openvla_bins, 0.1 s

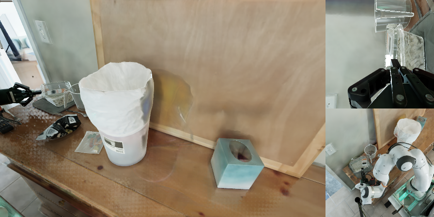R -650 -85 827, 82 -22 53, -11 85 52, 2. Camera 525, 5 -82 -56

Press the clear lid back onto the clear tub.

130 128 127 128 119 122 1
